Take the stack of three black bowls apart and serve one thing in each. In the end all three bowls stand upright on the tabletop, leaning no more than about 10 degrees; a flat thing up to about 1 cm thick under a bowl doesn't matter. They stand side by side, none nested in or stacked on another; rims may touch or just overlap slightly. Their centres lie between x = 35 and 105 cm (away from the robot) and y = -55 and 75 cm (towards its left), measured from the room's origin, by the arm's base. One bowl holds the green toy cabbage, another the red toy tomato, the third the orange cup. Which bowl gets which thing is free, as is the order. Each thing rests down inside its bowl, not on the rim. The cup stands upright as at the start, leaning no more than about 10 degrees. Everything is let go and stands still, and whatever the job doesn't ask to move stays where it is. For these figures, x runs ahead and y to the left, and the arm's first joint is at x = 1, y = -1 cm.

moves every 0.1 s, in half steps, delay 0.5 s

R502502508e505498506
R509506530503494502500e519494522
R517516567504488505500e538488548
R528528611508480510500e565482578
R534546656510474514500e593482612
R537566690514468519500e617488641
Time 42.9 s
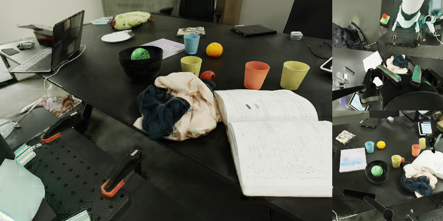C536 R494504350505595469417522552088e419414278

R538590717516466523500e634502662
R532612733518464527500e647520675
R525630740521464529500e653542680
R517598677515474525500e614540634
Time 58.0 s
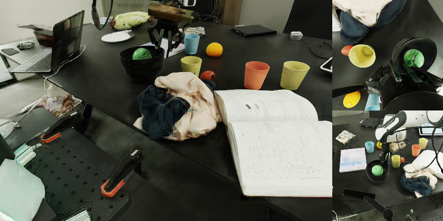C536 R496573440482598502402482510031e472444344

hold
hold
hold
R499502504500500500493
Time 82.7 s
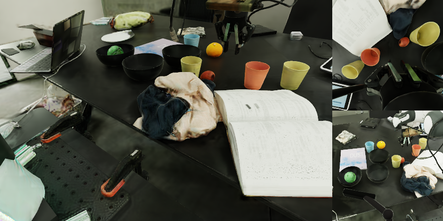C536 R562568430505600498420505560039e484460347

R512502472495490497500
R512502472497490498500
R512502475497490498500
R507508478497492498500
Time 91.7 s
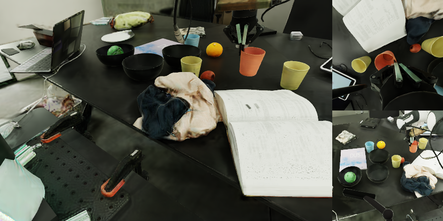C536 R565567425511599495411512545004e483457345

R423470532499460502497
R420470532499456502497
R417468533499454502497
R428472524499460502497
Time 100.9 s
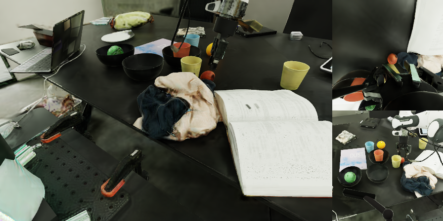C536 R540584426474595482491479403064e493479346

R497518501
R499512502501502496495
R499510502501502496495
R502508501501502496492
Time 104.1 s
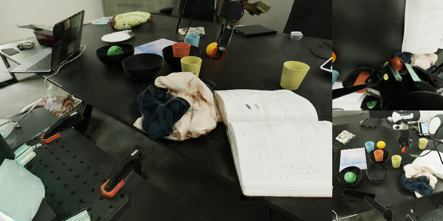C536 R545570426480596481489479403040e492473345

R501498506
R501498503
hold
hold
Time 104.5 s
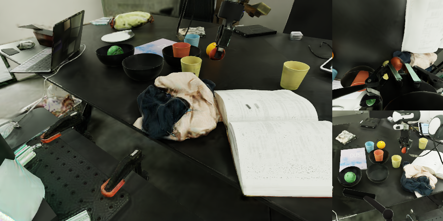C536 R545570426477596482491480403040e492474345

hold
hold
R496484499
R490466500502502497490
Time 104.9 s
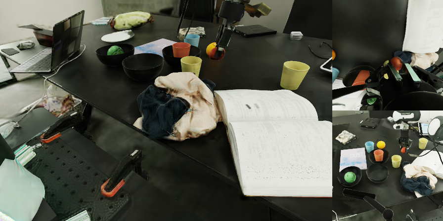C536 R545570427476596483490480402040e492475345

R465454505503504495490e490424476
R442444507504506491490
R443452502501506491490
R425468497501508488490
R414486495502510487490
R403500497505512486490
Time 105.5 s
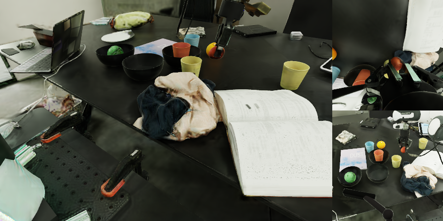C536 R544568428476596484491481402040e492473345

R417502487503510488490
R415502486503512488490
R415502486505512486490
R407504490506514485490
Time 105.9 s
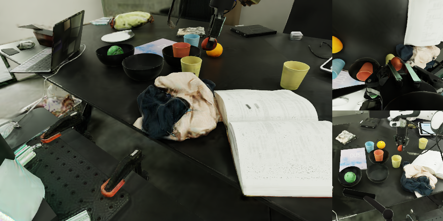C536 R535562432479597487488484402040e489464343

R425500485505512486490
R424500487503512485490
R422502490504512483490
R414504495505512482490
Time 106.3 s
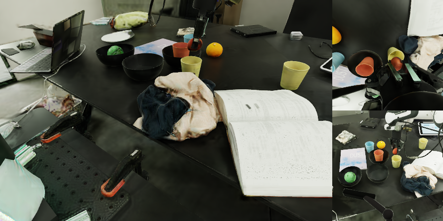C536 R523564435482598490484487402040e486455341

R431502491504510483490
R431506491505510482490
R432510493506510480490
R426514495505510479490
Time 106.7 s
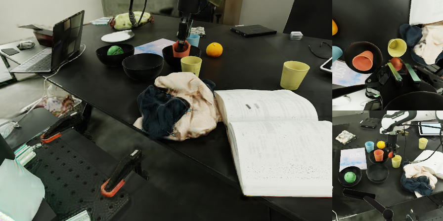C536 R509566437485599493478490403040e482449340

R444510490504508481490
R444518490504508481490
R447526493505508482490
R443536495506508480490
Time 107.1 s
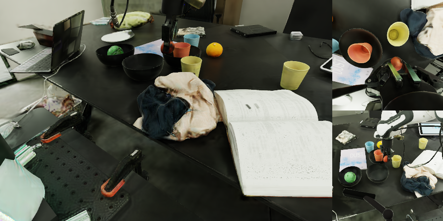C536 R497568439489599496474494404040e477445341

R454530493505506482490
R460542495505504486490
R466556496503504488490
R472562498504504491490
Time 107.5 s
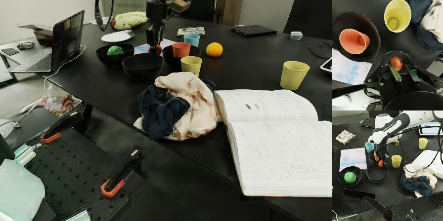C536 R487572441492600498471495404040e474444343

R481568499504502491490
R490568500503502492490
R500550500503502492490
R506532502505502493490
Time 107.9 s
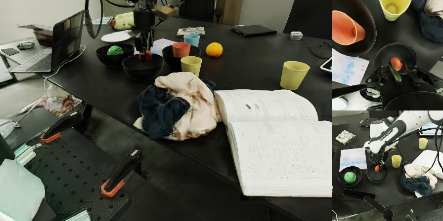C536 R479578441496600498469497405040e471445346

R510516507506502492490
R512506508506502492490
R510504507504500491490
R508504506503500492490
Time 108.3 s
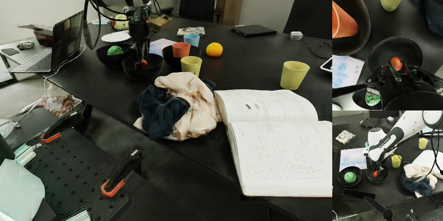C536 R475587440497600498469497405040e470448349

R508504506503500492514
R508504506503500492514
R509504504503502492514
R507504505505502493508
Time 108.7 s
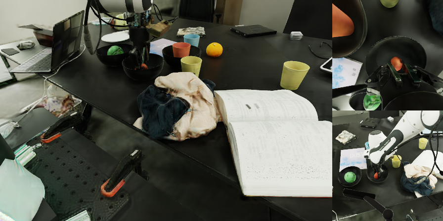C536 R475589441497600498468497405040e470450350

R503502502
hold
R499500494
R499500494
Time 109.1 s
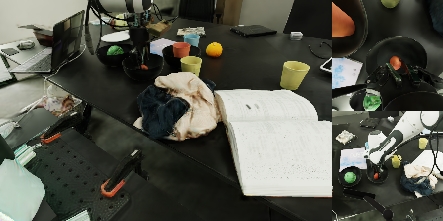C536 R476589441499600499468499405054e470450350

R499500494
R499498494
R499496494
R499476497
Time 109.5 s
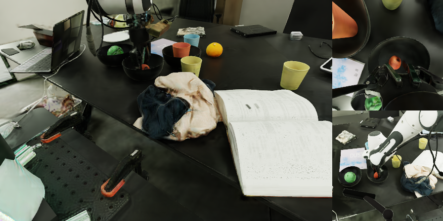C536 R476590442500600500468500405054e469450351

R501458498
R499412497
R497372493
R496344471496500502518
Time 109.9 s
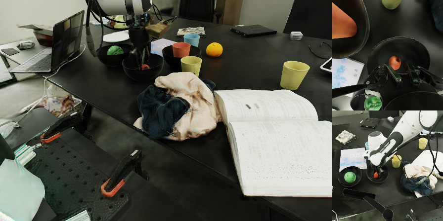C536 R476590442500600500468501405054e469449351

R496330446495500504518
R497336413494498505533
R495384419494496505524
R496394403492496504515
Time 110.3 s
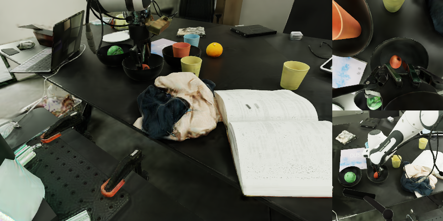C536 R477583444502600503468503405054e468445348

R490434426494496505506
R487458445494496505500
R487476467497496505500
R485488480495496507500
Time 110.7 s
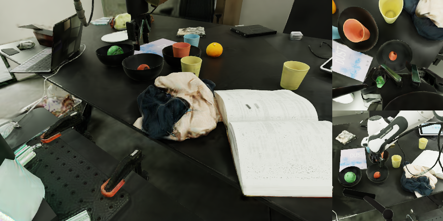C536 R478559438502600503466503406085e463433337

R486490485497496508500
R487490491497496508500
R491490492498498506500
R496490495
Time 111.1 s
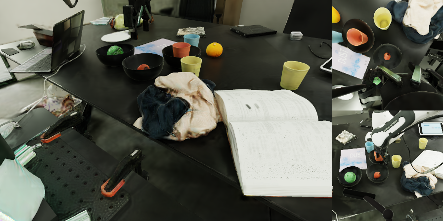C536 R479554431503600502467503406088e460427331

R498492496
R498496499
hold
hold
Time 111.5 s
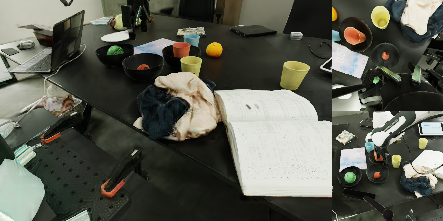C536 R477553430501600501468501405088e459426330

hold
hold
hold
hold
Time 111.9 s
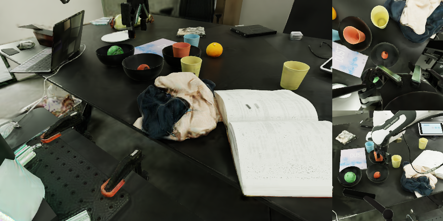C536 R477552430500600500468500405088e459425329

hold
hold
hold
hold
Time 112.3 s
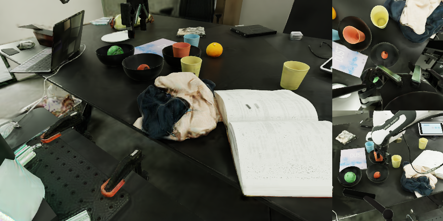C536 R477552430500600500468500405088e459425329

hold
hold
hold
hold
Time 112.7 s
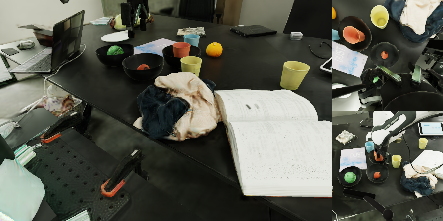C536 R477552430500600500468500405088e459425329

hold
hold
hold
hold
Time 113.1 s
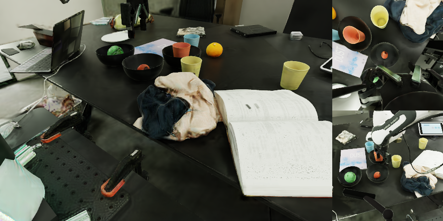C536 R477552430500600500468500405088e459425329

done
